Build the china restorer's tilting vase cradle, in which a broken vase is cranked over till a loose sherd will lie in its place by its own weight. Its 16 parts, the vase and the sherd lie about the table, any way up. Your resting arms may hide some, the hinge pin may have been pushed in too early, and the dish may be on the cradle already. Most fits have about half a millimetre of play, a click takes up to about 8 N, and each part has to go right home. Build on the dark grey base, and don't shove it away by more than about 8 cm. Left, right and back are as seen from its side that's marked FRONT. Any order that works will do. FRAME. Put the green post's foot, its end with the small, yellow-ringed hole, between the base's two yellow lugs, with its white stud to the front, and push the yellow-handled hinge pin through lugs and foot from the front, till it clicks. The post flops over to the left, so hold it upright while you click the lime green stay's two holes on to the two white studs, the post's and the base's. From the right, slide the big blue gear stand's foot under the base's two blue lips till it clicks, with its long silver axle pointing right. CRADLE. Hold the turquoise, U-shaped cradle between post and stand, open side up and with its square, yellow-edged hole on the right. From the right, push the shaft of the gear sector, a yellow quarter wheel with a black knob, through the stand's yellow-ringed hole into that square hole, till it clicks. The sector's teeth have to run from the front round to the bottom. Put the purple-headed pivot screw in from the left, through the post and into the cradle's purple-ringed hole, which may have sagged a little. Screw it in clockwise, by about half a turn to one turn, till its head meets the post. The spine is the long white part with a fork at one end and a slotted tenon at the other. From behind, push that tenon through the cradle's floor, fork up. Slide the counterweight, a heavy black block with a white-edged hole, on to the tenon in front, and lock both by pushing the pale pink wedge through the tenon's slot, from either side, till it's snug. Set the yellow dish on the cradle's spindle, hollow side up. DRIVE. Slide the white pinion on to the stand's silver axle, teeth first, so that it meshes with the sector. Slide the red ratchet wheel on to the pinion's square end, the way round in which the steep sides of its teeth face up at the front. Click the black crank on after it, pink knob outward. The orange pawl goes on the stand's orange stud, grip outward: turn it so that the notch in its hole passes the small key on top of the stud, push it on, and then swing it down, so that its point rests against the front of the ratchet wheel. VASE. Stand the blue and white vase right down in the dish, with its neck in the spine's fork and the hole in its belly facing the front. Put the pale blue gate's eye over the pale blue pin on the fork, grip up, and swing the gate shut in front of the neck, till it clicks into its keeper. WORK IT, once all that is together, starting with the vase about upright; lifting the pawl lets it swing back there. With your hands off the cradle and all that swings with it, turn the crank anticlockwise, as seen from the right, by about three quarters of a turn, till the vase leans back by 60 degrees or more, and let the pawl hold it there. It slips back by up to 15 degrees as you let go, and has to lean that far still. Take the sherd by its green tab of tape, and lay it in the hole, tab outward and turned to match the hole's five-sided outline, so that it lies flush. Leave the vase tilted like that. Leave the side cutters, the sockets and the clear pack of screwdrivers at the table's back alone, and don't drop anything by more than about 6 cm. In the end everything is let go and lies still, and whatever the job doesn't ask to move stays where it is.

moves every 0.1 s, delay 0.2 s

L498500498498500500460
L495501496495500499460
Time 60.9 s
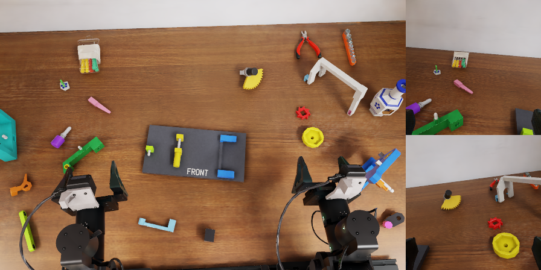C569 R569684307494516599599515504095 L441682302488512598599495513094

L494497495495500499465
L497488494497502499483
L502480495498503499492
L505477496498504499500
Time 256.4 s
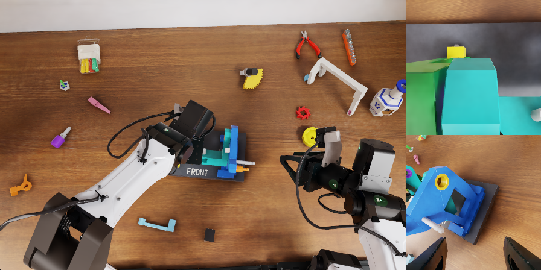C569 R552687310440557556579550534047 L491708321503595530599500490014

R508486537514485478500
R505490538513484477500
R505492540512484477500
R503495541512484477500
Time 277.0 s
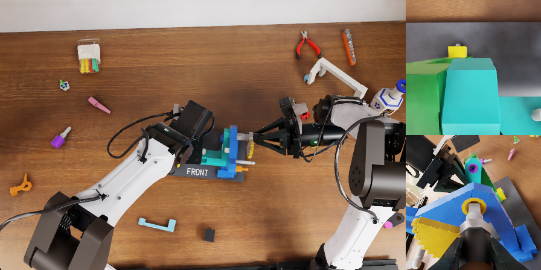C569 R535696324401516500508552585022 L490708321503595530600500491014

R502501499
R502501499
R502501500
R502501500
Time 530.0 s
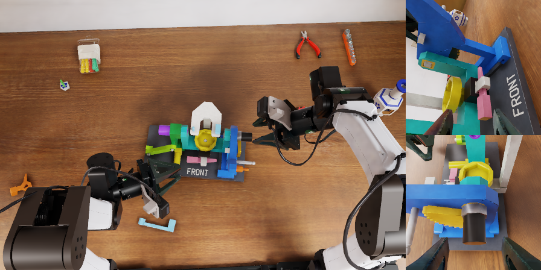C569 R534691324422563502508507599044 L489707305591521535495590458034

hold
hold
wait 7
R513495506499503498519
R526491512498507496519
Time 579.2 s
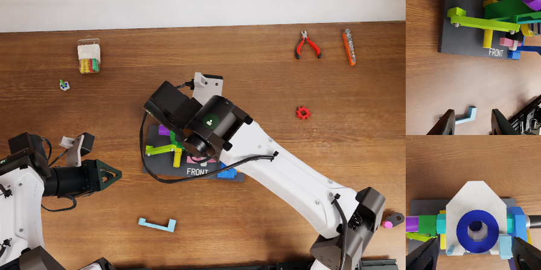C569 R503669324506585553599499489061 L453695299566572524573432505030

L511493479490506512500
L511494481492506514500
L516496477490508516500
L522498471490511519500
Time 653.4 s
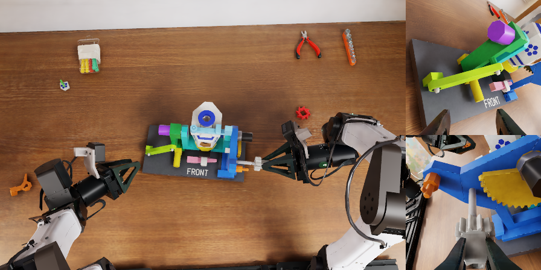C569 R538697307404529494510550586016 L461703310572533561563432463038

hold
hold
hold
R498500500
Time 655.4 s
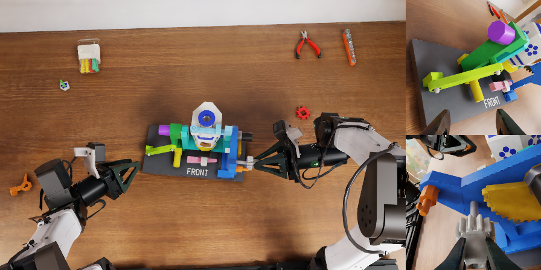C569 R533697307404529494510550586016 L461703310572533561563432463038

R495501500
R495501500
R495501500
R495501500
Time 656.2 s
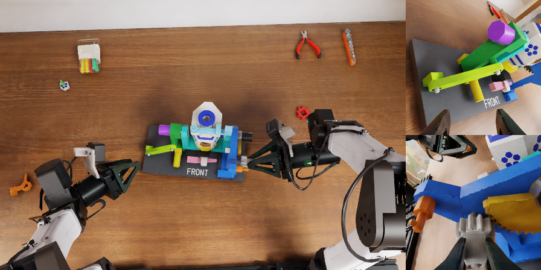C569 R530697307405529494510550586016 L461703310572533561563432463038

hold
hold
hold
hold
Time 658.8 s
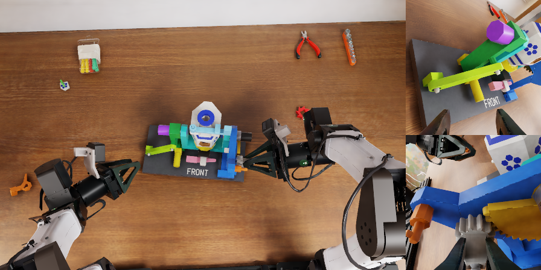C569 R527696308405529495511552585016 L461703310572533561563432463038

R495499499500498502490
R495499499500498502490
R495499499
R495499499
R495499499
R495499499
R495499499
R495499499
R498500500
R500500500500499501490
R503501502500500500490
R504501502
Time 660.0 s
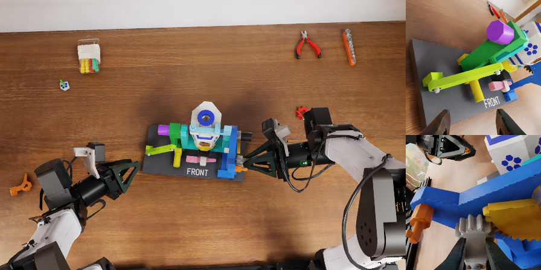C569 R527696308405529495511551585016 L461703310572533561563432463038

R504501502
R503501502
R502501502
R502500502
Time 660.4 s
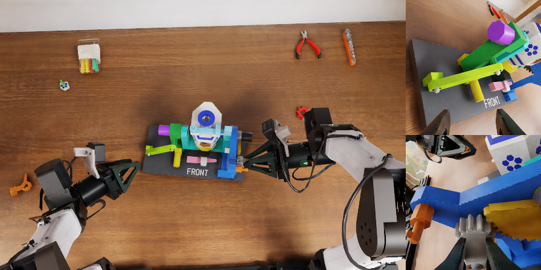C569 R528697307405530494511550586016 L461703310572533561563432463038

R502501502
R502500503
R502500502
R501500502
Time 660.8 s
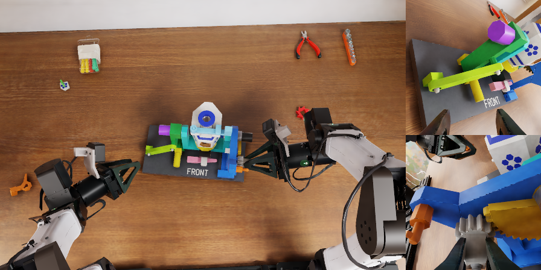C569 R528697307405530494511551585016 L461703310572533561563432463038

R501500502
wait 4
R498500500
R495501500499501502490
R496501499
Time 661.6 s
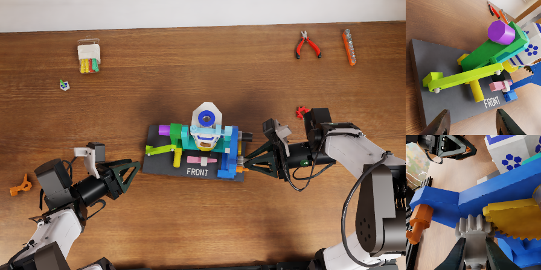C569 R528697307405529494510552585016 L461703310572533561563432463038

R497501498
R498501498
R498501498
R498501498
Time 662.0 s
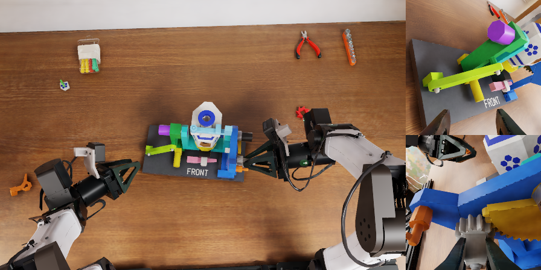C569 R527697308404528494510554584016 L461703310572533561563432463038

R498501498
R498501498
R498501498
R498501498
R498501498
R498501498
R498501498
R498501498
R496501499
R495501499
R495501498
R495501498
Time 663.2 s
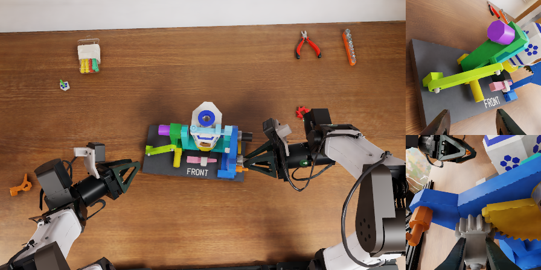C569 R527697308404527495511554583016 L461703310572533561563432463038

R496501499
R496502498
R496502498503498499490
R496501498503498499490
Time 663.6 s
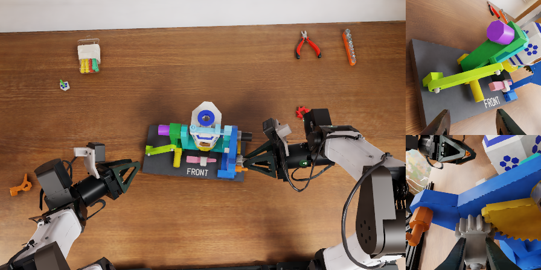C569 R527696308404527495511555583016 L461703310572533561563432463038

R496502499503499499490
R496502499502499499490
R496502498
R496502498502498499490
R496502498503498499490
R496502499503498499490
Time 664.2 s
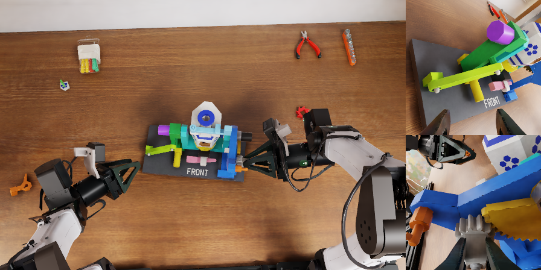C569 R527696308404527495511555583016 L461703310572533561563432463038

R496502499502498499490
R495500498503498500490
R495499498503498501490
R495499498502498500490
R495499498502498500490
R495499498502498500490
R495499498503498500490
R495499498503498500490
R495499498502498500490
R497499498
R498499498
R498499498
R498499498
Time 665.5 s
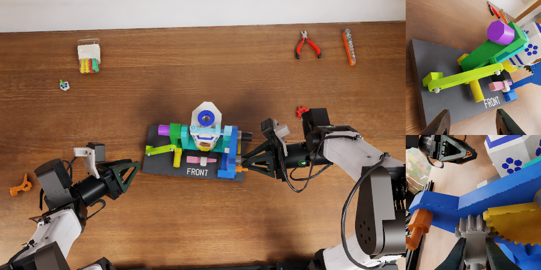C569 R526697308404527494510553584016 L461703310572533561563432463038

R498499498
R499499498
R499500498
R499500498
R499500498
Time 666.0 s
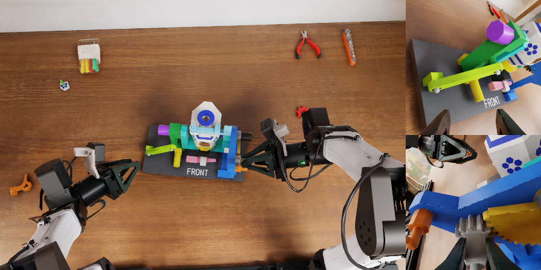C569 R526696308404527494510553584016 L461703310572533561563432463038

R499500498
R499500498
R499500498
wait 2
R499500498500499501524
R499500498500499501524
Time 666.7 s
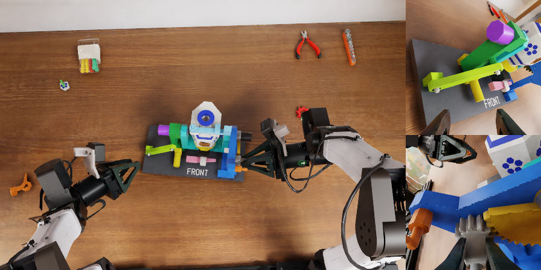C569 R526696308404527494510553584016 L461703310572533561563432463038

R500500500500500501516
R502498502
R502499502
R502499502
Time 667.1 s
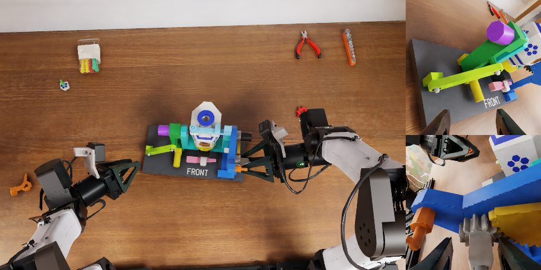C569 R525697307404527493509553585038 L461703310572533561563432463038

R505498503
R508497503
R511496505
R512496508
R512496509504501500500
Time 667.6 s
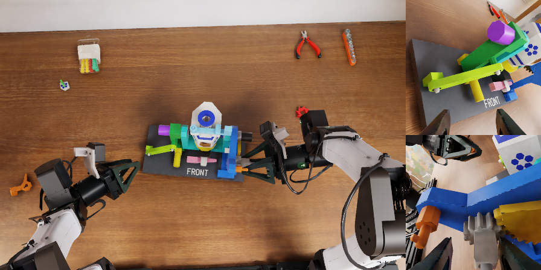C569 R526696305404527492508554584039 L461703310572533561563432463038

R513497512505502499500
R514497512505502499500
R514498511504501498500
R514499511504501498500
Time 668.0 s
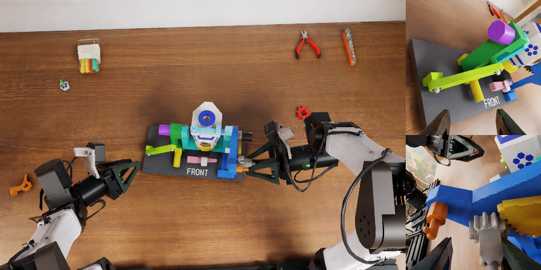C569 R528695305404526492508555583039 L461703310572533561563432463038

R512501510504501498500
R509502510504501498500
R507503509503501497500
R507502508502501497500
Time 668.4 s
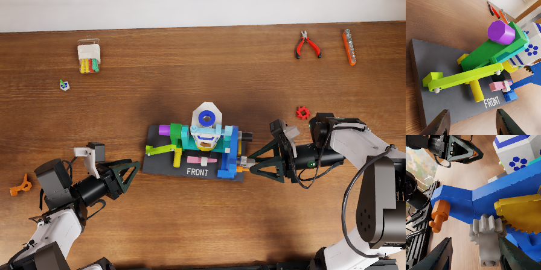C569 R531694306403525493507554584039 L461703310572533561563432463038

R507502508501501497500
R507502508501501497500
R505503506
R503504503
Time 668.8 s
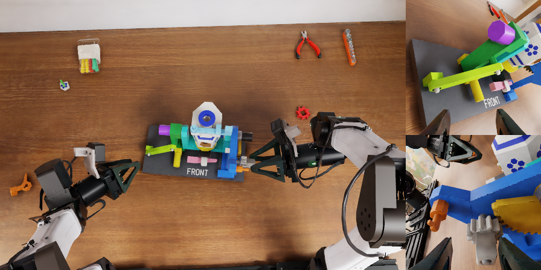C569 R531694307403525493508552585039 L461703310572533561563432463038

R502503501
hold
hold
hold
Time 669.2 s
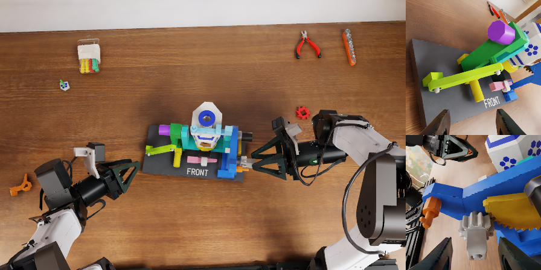C569 R532695308404527494509552585039 L461703310572533561563432463038

hold
R505485507507500499500
R510472514515500497500
R514460519524500496500
R515454517529500494500
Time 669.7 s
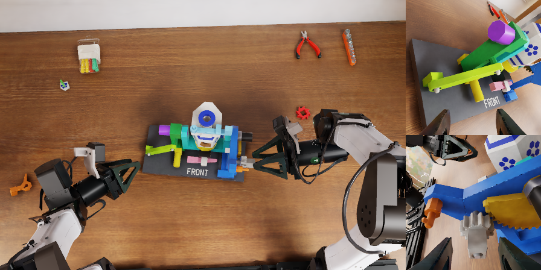C569 R533693309404528494510552585039 L461703310572533561563432463038

R515451512531499493500
R514451509530499493500
R516452506529499492500
R518452504529500491500
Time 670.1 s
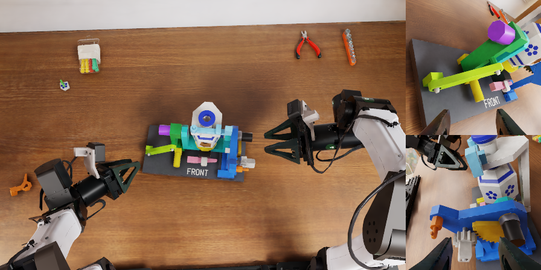C569 R539679315406533503513528595039 L461703310572533561563432463038

R527465507523502491500
R534478510517505492500
R532490511512505494500
R528508510503505498500
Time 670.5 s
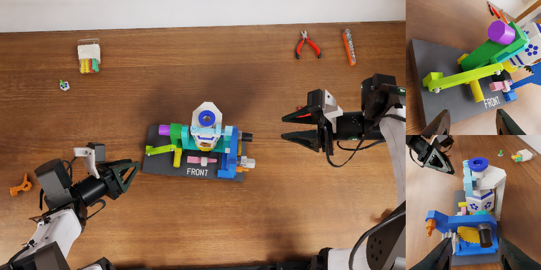C569 R546666318409539515517504598039 L461703310572533561563432463038

R524522511495505502500
R524531511490505504500
R520535508487505505500
R517537505487505506500
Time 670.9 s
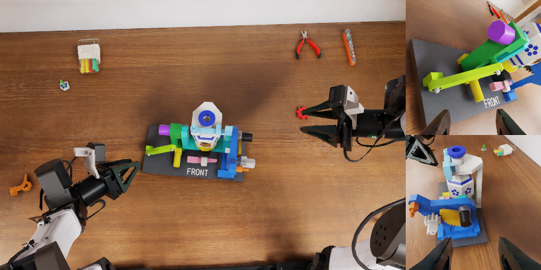C569 R557668323411540522525503597039 L461703310572533561563432463038

R513533502488504506500
R504538496485502506500
R497542492482499506500
R493538491484498505500
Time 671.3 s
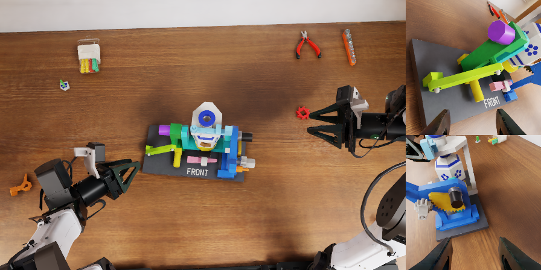C569 R563679326410538522530518594039 L461703310572533561563432463038

R483535487485494502500
R473531484486491499500
R469527483486489498500
R465524478485488497500
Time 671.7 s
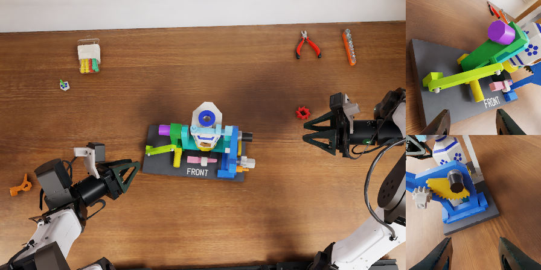C569 R562690324408537514527533591039 L461703310572533561563432463038

R464521475486488495500
R464518474487487495500
R476512480490491496500
R482503482493495497500
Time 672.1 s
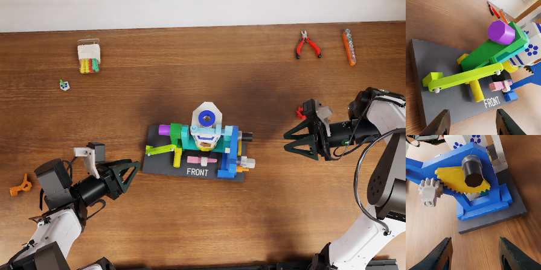C569 R551696320409541497516542590039 L461703310572533561563432463038

R485498481495498498500
R483494480496498498500
R484490482498498498500
R486490485
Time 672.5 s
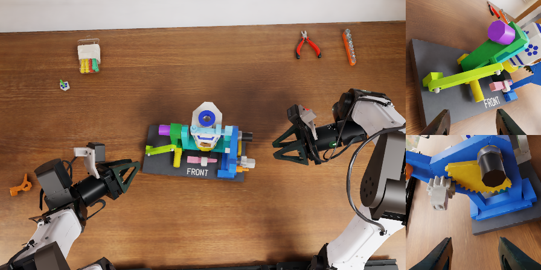C569 R546698315410543488512548587039 L461703310572533561563432463038

R488493486
R489494486
R489493487
R489493487499499500500
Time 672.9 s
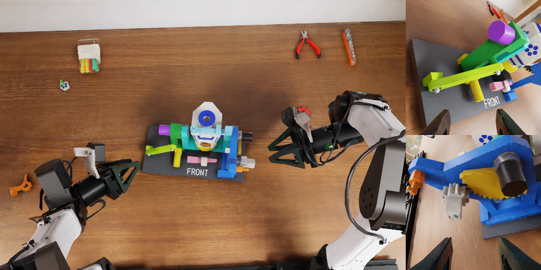C569 R543695312411544487511549587039 L461703310572533561563432463038

R489492488
R491494489
R493495491
R494496492
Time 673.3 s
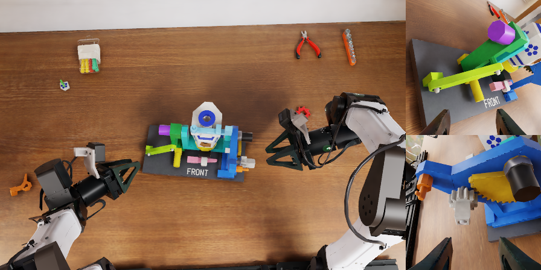C569 R541694311412545486511549586039 L461703310572533561563432463038

R494497492
R494497492
R494497492
R495497495
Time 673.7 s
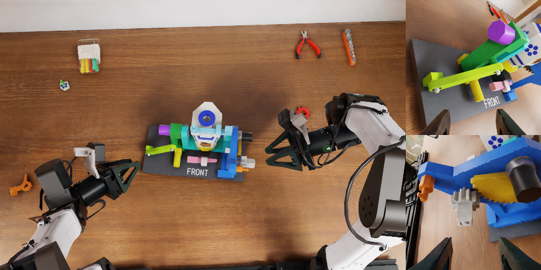C569 R541694310412545486511550586039 L461703310572533561563432463038

R497498498
hold
hold
hold
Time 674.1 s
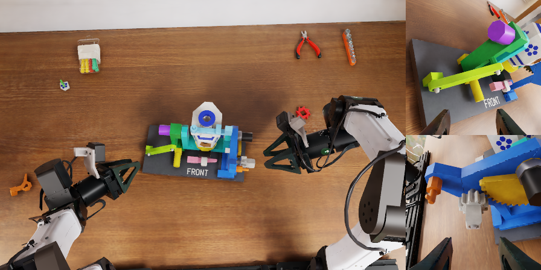C569 R540693308412544485511550586039 L461703310572533561563432463038

hold
R495502499
R490505498
R487505496
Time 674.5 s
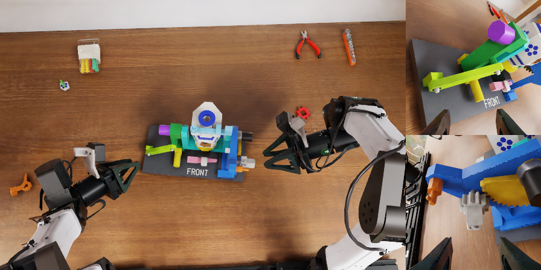C569 R539693308411544486511549586039 L461703310572533561563432463038

R488505496497501500500
R490504498496502500500
R491504498496502500500
R491503498497502500500
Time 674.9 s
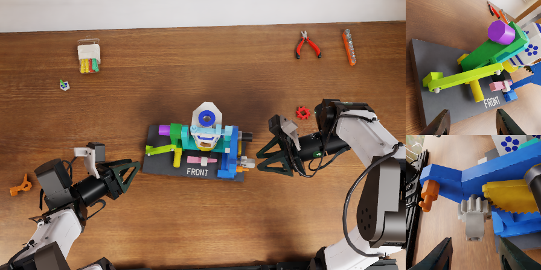C569 R535695308412545486510548587039 L461703310572533561563432463038

R492503498497501500500
R493502498497501500500
R493503499
R494502499
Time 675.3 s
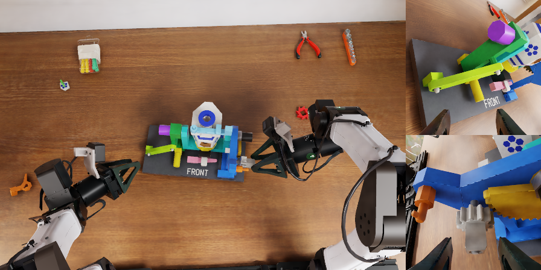C569 R532697307412545486511548587039 L461703310572533561563432463038

R495501499
R498501499
hold
hold
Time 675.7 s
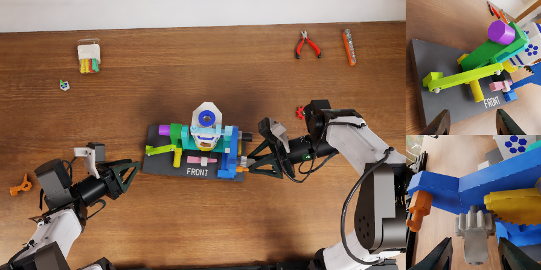C569 R530697307412545486511549586039 L461703310572533561563432463038

hold
hold
R501500501500500501467
R501500501500501501467
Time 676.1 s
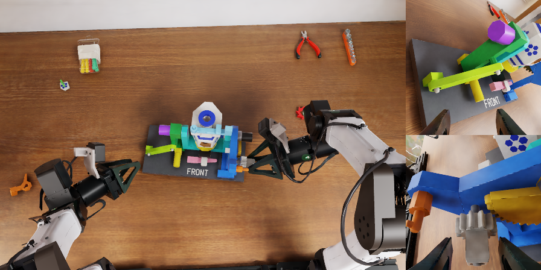C569 R530698306412544486511550586039 L461703310572533561563432463038

R501500501500501500487
R501500501499501500491
R501500501499501500491
R501500501500500500491
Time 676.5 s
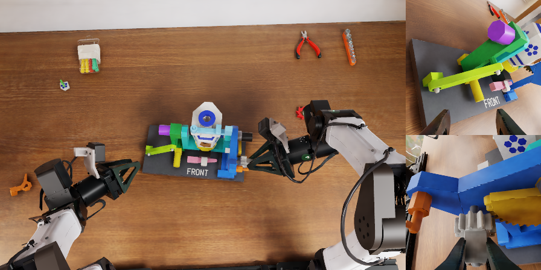C569 R530698307411544486511550586015 L461703310572533561563432463038

R498500500498500500490
R494500501497499501490
R492500501496499501490
R492500501497499501490
R490499501497498502490
R488498501497498502490
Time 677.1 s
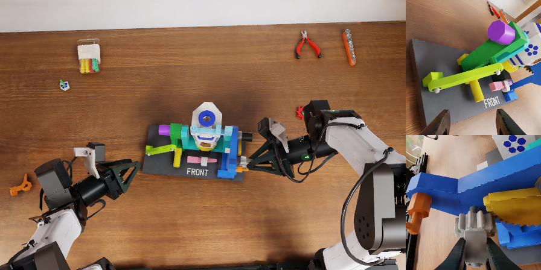C569 R530698307411544486512551585016 L461703310572533561563432463038

R487497501497498503490
R488497501497498503490
R491497501497498503490
R491497501497498503490
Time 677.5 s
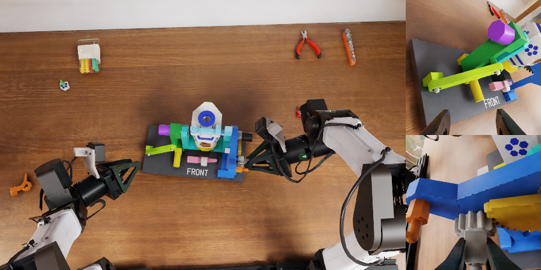C569 R528697307411544485511552585016 L461703310572533561563432463038

R492497501498498503490
R492497501498499502490
R493497501498499502490
R494497501498499502490
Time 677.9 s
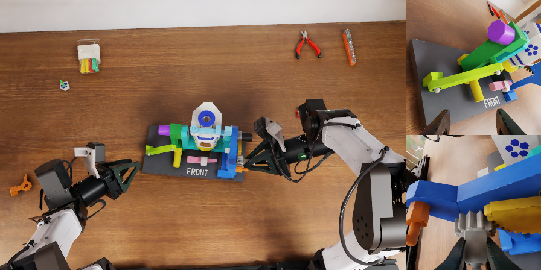C569 R528697307411543485511552585016 L461703310572533561563432463038

R496497501
R497498501
R498498501
R498498500
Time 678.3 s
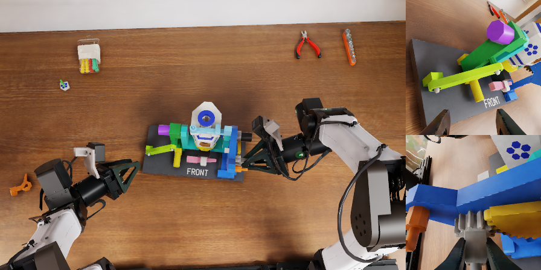C569 R527697307411542483510554584016 L461703310572533561563432463038

R498498500
R498498500
R498498500
R498498500
R498498500
R498498500
R499498500
R499498500
R499498500
R499498500501500501524
R499498500501500501524
R501500501501500500516
R501503504503500499500
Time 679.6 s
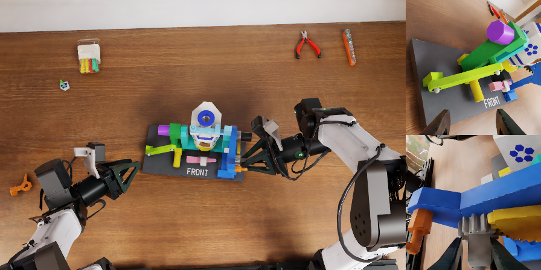C569 R526696306410541482509556582030 L461703310572533561563432463038

R501503504503500499500
R501503504503500499500
R505502504503500499500
R508500505503500499500
R510499506503500499500
R513499507504500498500
R515498507504501498500
